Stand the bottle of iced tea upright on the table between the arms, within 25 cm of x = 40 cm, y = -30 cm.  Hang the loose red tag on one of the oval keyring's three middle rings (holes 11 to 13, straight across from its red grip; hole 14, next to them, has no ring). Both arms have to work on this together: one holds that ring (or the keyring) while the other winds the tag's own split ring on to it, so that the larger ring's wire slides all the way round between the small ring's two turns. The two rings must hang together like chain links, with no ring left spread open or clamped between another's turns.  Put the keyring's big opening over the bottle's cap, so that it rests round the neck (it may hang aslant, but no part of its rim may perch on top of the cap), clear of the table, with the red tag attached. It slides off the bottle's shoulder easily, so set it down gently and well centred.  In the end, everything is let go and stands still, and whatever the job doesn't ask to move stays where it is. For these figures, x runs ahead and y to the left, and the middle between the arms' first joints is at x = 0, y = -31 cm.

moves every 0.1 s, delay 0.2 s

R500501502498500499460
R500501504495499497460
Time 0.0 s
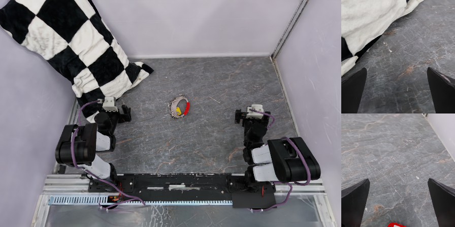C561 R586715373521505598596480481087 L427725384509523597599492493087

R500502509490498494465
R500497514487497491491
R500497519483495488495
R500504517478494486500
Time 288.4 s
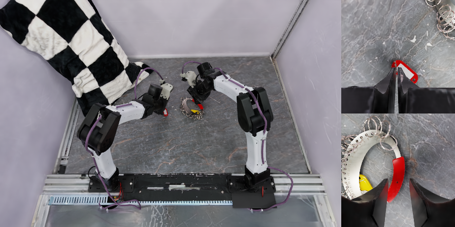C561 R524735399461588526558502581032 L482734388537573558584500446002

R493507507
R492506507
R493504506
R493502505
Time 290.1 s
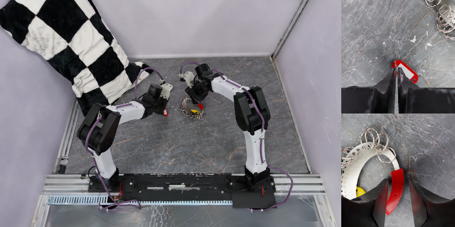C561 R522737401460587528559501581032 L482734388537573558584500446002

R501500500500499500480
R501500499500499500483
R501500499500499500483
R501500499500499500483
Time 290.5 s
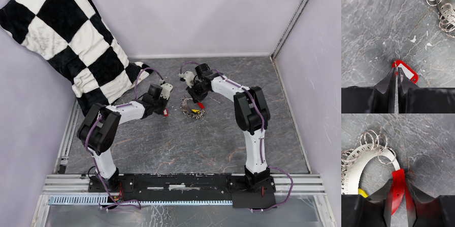C561 R522737402460587528559501581018 L482734388537573558584500446002

hold
hold
hold
hold
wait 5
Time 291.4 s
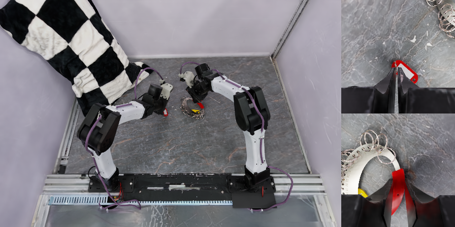C561 R522737402460587528559501581018 L482734388537573558584500446002

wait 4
R503500497499504500490
R505500496499508500490
R510500493499515500490
R515499490499521499490
R519498487499526499490
R520498487499529499490
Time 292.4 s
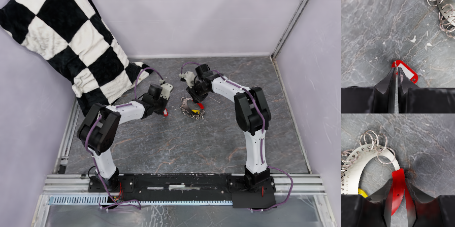C561 R523737401461587530562501579018 L482734388537573558584500446002

R520498486499531500490
R519498486499532500490
R517498485499532500490
R515498484500532500490
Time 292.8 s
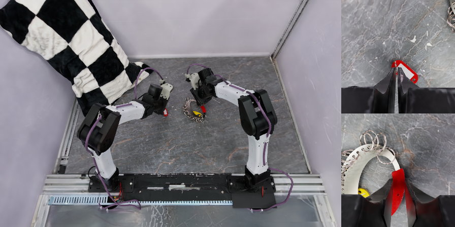C561 R528737397469587538578500563018 L482734388537573558584500446002

R514498482500531500490
R513498480500531500490
R512498479500532500490
R511498479500532500490
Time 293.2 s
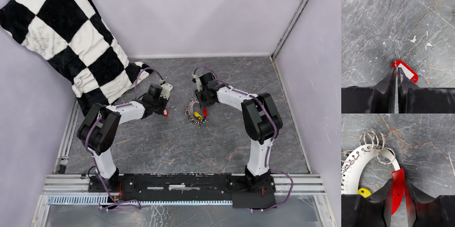C561 R532737392480588544591500541018 L482734388537573558584500446002

R508498485500525500490
R508497485501523500490
R508497485500521500490
R509498483500520500490
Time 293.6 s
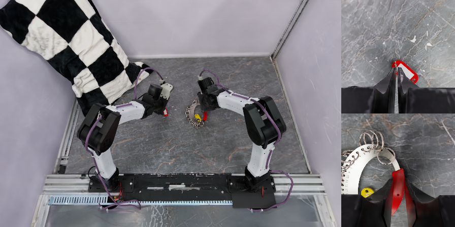C561 R534738387491588547598500518018 L482734388537573558584500446002

R507497486500516499490
R507497488500513499490
R508497489500512499490
R510497488500511499490
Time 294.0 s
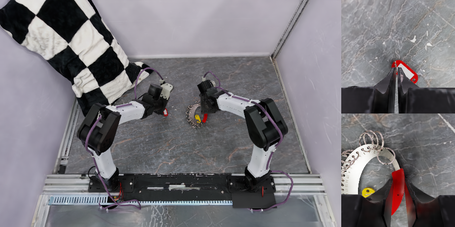C561 R536737384498588548600500504018 L482734388537573558584500446002

R509497489500509499490
R509497490500507499490
R509497492500506499490
R508497494500505498490
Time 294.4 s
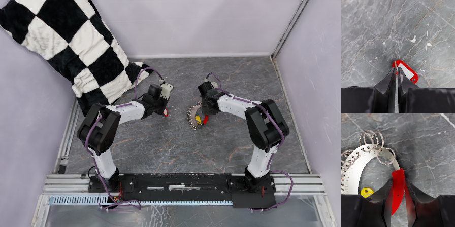C561 R537737382501588548600500498018 L482734388537573558584500446002

R507497495500505498490
R507497496501504498490
R506497496501504499490
R506497496501504498490
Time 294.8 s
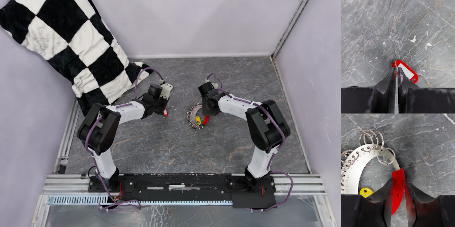C561 R537737382501588548600500497018 L482734388537573558584500446002

R506497497501504499490
R505497498501504499490
R503497499
R502497500
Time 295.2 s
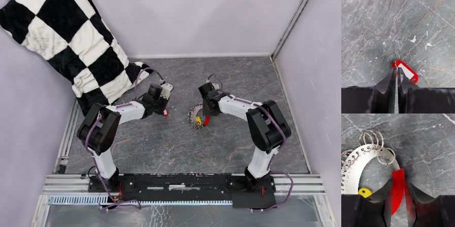C561 R538737381502588548600500496018 L482734388537573558584500446002

R500497502
R499498502
R498498502
R498498502
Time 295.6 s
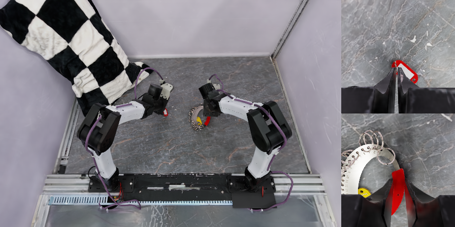C561 R540737380505588548600499493018 L482734388537573558584500446002

R498498502
R498498502
R498499502
R498499502
R498499502
R498499502500499500514
R498499502500499500513
R498499502500499500513
R498499502
R498499502
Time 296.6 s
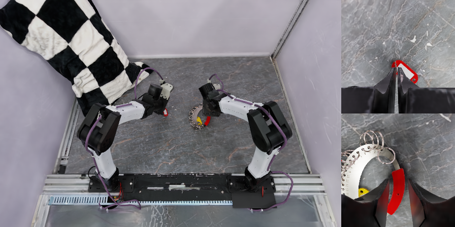C561 R540737380505588548600499493029 L482734388537573558584500446002

R498499502
R498499502
R498499502
hold
R500498499 L501500500499500501499
R501496497 L503500499497501501499
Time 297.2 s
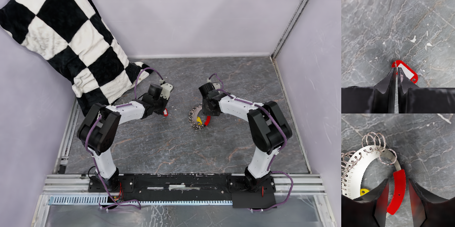C561 R539736381504587549600499493030 L482734388537573558584500446002

R500489495499500501500 L507500498495501503499
R499482494 L511500497493502505499
R495478494498501506500 L516502495490503507499
R492476495498501510500 L516509491487504509499
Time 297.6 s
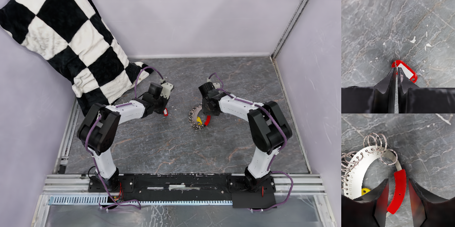C561 R539735381504587548600499493030 L483732388537573557584500446002

R487481495495502516500 L512515487484503511499
R484486495493503521500 L509517485484502512499
R481490495492503524500 L508517484484502513499
R480490496491504527500 L508516484484502513499
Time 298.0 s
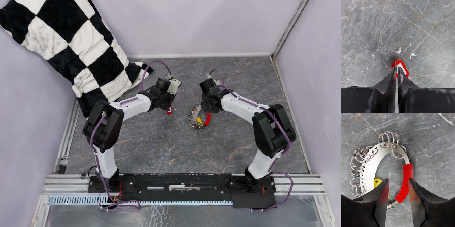C561 R535729381496587548600507495030 L490730389537578551581500441002

R478490496492503528500 L508516484484502513499
R476489497492503529500 L507516484484502513499
R476490499493502530500 L506516484484501514499
R476493499494502531500 L506516483484502514499
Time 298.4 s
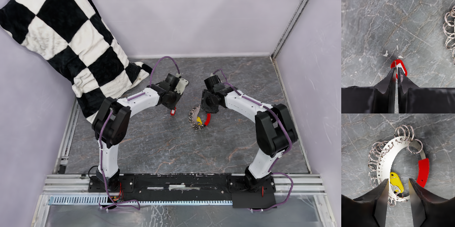C561 R531727380479589541596528490030 L496730388533585541578499438002

R478497497493501531500 L505516483484502514499
R479503494492500530500 L504516482484502515499
R481506492491499529500 L503516481485501515499
R483509493492499527500 L501515481486501514499
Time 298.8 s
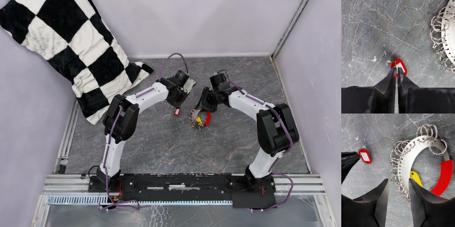C561 R525725381458582538585550486030 L501731387527591531576499435002

R487512492492499523500 L497514481487501513499
R490514491492498520500 L495514482488501513499
R491512491492498519500 L495513485489500512499
R492512492493497519500 L497513485489500512499
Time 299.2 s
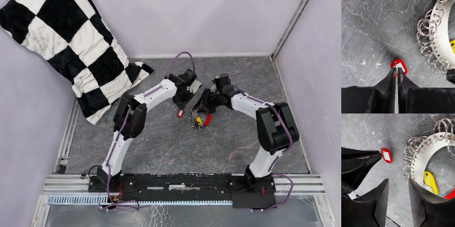C561 R521725380441573534572567483030 L506731385522595522574499433002

R495511492493498515500 L495513485491500511499
R496511491494498513500 L494513485491500510499
R497510491494498512500 L492513485491500510499
R498509491495498510500 L492511489493500509499
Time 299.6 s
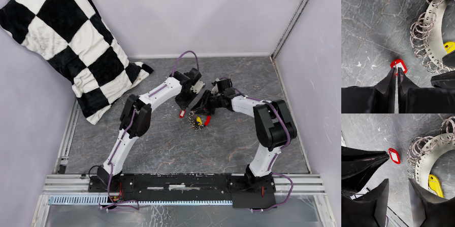C561 R520727380431566531563575481030 L508732385518597517573499432002

R500510491494499508500 L492512490494499508499
R501509491495499505500 L490512488495499507499
R501509491495499504500 L491511490495499507499
R502510491495499504500 L492511491496499506499
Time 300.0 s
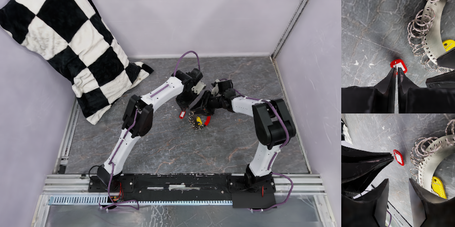C561 R519727380427561530559579482030 L508732384515598514573499432002

R502510491495499504500 L492511491496499506499
R502510492495500503500 L493510492496499505499
R501506495497500502500 L495508494497500504499
R500501498 L496505496498500503499
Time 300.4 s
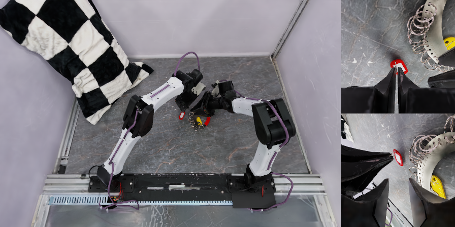C561 R519728378425560528557580480030 L507733382513598512573499432002

L498501499
L500498501
L502497502
L502497502
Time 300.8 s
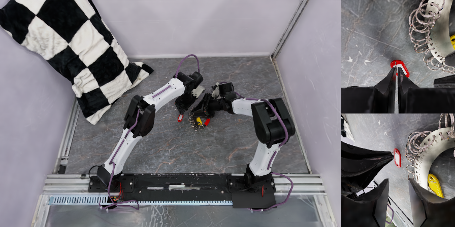C561 R519729377424559527555580479030 L506735381509599509573500432002

L502497502
L501498501
hold
hold
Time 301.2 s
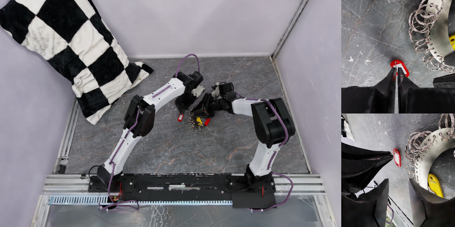C561 R519729377424559527555581479030 L506735381509599510573500432002

R500500500499500499470 L501499501500500499514
R500500500500500499470 L501500501500500499509
R500500500500500499482 L501500501500500500507
hold
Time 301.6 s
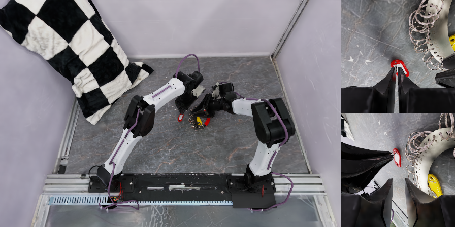C561 R519729377424559527555581479009 L506735381509599510573500432007

hold
L499502499
L498503498
R500501500 L498503498
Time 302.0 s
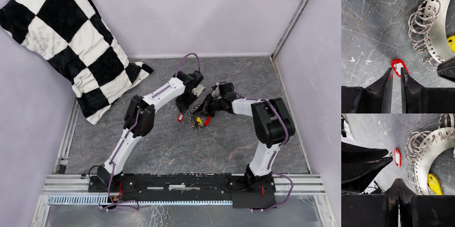C561 R519729377424559527555580478000 L506734382510599511573500432010

R501502501 L498503498
R501505501 L498503498502500498500
R501507500 L498503498504500496500
R501509499 L498500498509500491500
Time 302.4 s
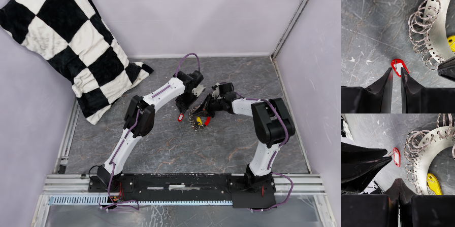C561 R519730377425560527556580478000 L506734382510599511573500432010

R502512498 L503486505517500484500
R502514499 L504486506520500481500
R501514499 L508486511523500479500
R501513501 L512486515524500477500
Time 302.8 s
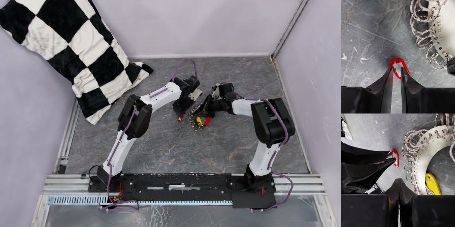C561 R519731377425560527556580478000 L503738377513598514573500432010

R500512501 L512486516525500477500
R501511502 L512487515525500477500
R501512501 L512487515525500477500
R502511500 L512487515525500477500
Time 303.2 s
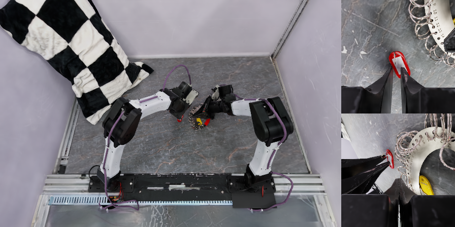C561 R519733376425560526556580477000 L502737376528591531574500432010

R502511500 L511488515524500477500
R503510499 L511489514521500480500
R503510500 L509489512518500483500
R503510499 L508490510512501488500
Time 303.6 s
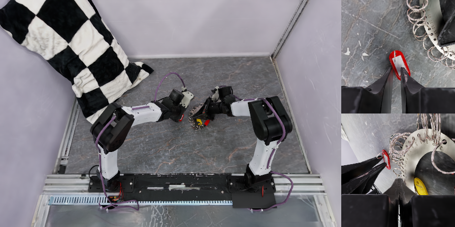C561 R519735376425560526556580477000 L503737377543577547574500432010

R503510499 L505492506508501492500
R503510499 L503492504505501495500
R503512498 L503493503504501496500
R504512497 L502493503504501496500
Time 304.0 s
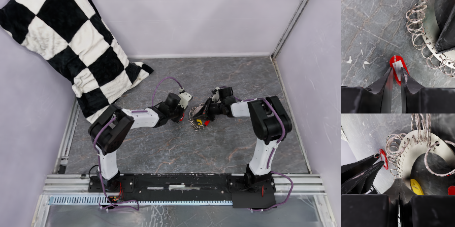C561 R520736376425560527556580478000 L504736379550568555574500433010

R504513496 L502493503504501496500
R504512496 L502493502503501497500
R503510497 L502493501502501498500
R503510497 L501493501
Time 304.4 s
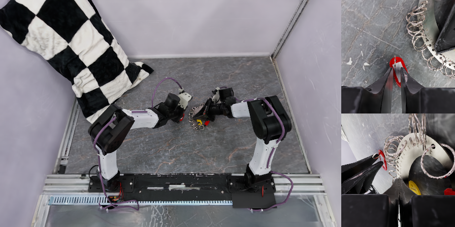C561 R520737376424559528555581479000 L505736379551566556574500433010

R503510497 L501494501
R503510497 L501494501
R503510496 L501494501
R502510496 L501494502
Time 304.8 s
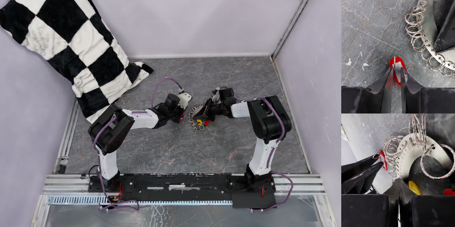C561 R520737376424558528555581479000 L505736379552565556573500432010

R502509496 L500495502
R502509496498500497500 L500497502
R503509496497500497500 L500498502
R503509497497500497500
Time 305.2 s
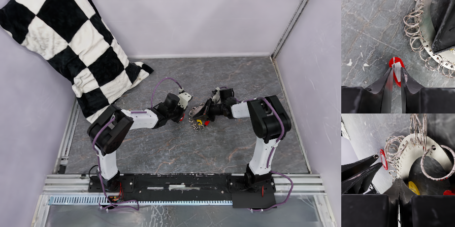C561 R520737376422557528553582481000 L505735379552564556573500432010

R503509496497500497500
R502509496497501497500
R503508496497501497500
R503509497496501497500
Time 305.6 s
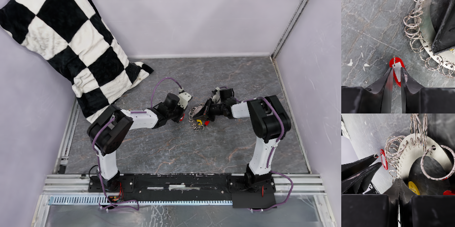C561 R520737376422556528553583482000 L505735379552564556573500432010

R503509497496501497500
R503509496497501497500
R503509496497501497500 L501500502499499501500
R503509497496501496500 L501500503497499502500
R503509497497501496500 L502500505494498505500
R503509496497501497500 L503502506492498508500
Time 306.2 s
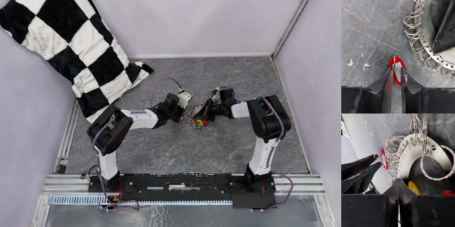C561 R520737376422556528553583482000 L505734379552564556573500432010

R503509497497501497500 L501508504490498509500
R503509497496501496500 L496518499489498510500
R503509496496501496500 L491527493489498510500
R503509497497501496500 L490528491491498509500
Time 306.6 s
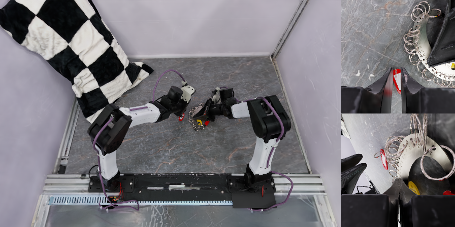C561 R520737376422556528553583482000 L509728384552565555573500432010

R503509497497501496500 L491523493493498507500
R503509497497501496500 L494519496495498505500
R504509497496501496500 L496517498496498504500
R504509497496501496500 L497514498496498503500
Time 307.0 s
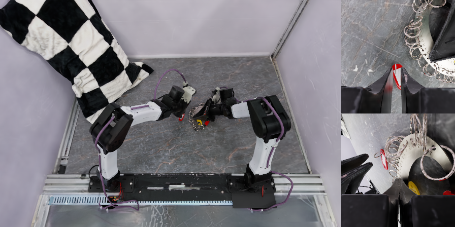C561 R520737376422556528553583482000 L507731382548571551573500432010

R504508497497501496500 L498509499497499502500
R503508497497501496500 L500502500
R503509497497501496500 L501498501
R503508497497501496500 L501498501
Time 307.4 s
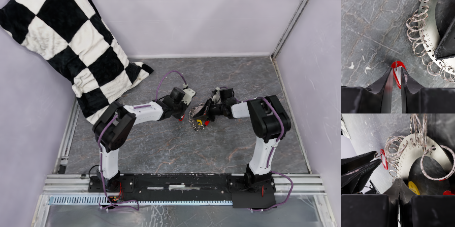C561 R520737376422556528553583482000 L506735381545575549574500433010

R504509497497501496500
R504509497497501496500
R504509497496501496500
R503509497496501496500 L500500500501500499495
R503508497497501496500 L500500500501500500495
R503508497497501496500 L500500500501500500493
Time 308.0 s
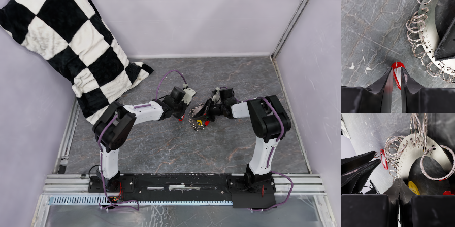C561 R520737376422556528553583482000 L506735381545575549574500433009

R504509497496501496500
R504509497496501496500
R503508497497501496500
R503509497497501496500
R503508497497501496500
R504509497496501496500
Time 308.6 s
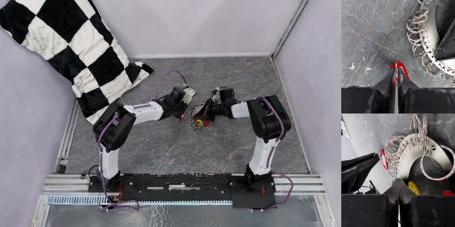C561 R520737376422556528553583482000 L506734382545574550574500433001

R504508497497501496500
R504508497497501496500
R503508497497501496500
R503509497496501496500
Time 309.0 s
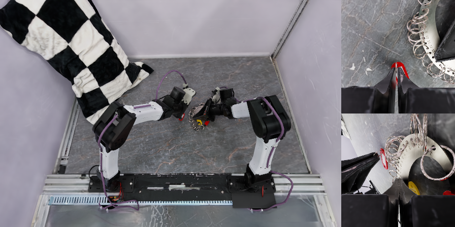C561 R520737376422556528553583482000 L506735382545574550574500433001

R503509497496501496500
R503509497496501496500
R503509497497501496500
R504508497497501496500
R504508497497501496500
R504508497497501496500
R503509497496501496500
R503509497496501496500 L501500498499500500499
R503509497496501496500 L502500497498500501499
R504508497497501496500 L506499494497500502499
R504509497496501496500 L508499493495499504499
R504509497496501496500 L512499490494499505499
R503508497497501496500 L515499490493500505499
R503509497497501496500 L513501491494499505499
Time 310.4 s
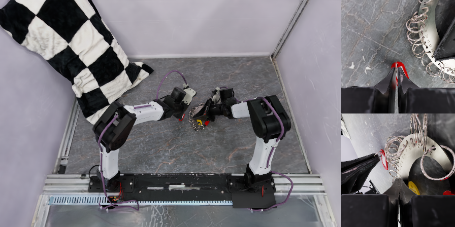C561 R520737376422556528553583482000 L507734381544575549574501433001

R503508497497501496500 L510503492494499505499
R503509497496501496500 L506504494495498504499
R504509497496501496500 L505503496496499503499
R504509497497501496500 L505502498498499502499
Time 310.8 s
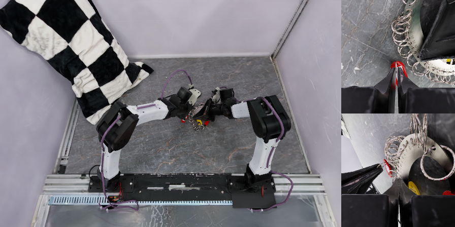C561 R520737376422556528553583482000 L511733378541579546574500432001

R504508497497501496500 L506501498
R503509497496501496500 L508500498
R503508497496501496500 L509500498
R503509497496501496500 L509499499
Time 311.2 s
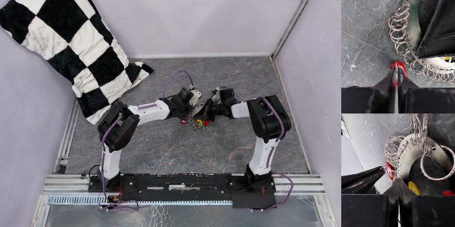C561 R520737376422556528553583482000 L511734377540580545574501433001

R503509497496501496500 L508500500
R503509497496501496500 L508499500
R503509497497501496500 L508500500
R504508497497501496500 L508500500
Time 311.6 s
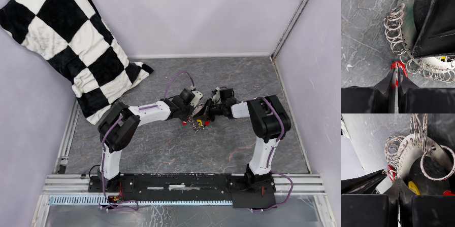C561 R520737376422556528553583482000 L512734376540580544574501433001

R504509497496501496500 L508499501
R504509497496501496500 L507499501
R503509497496501496500 L506499502
R503508497497501496500 L506499502
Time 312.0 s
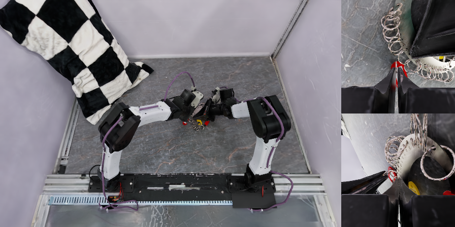C561 R520737376422556528553583482000 L512734375539580544574501433001

R503509497496501496500 L506499502
R504509497496501496500 L505499501
R504509497496501496500 L504500500
R503508497497501496500 L504500500
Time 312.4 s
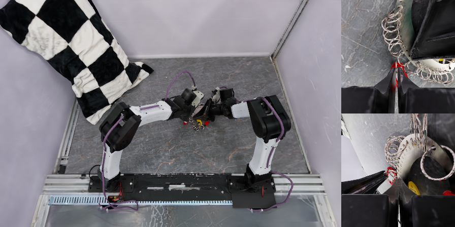C561 R520737376422556527553583482000 L513734376539581545574501433001

R503508497496501496500 L503500500
R503508497496501496500 L503500499
R504509497496502496500 L502500499
R503509497496501496500 L502500499
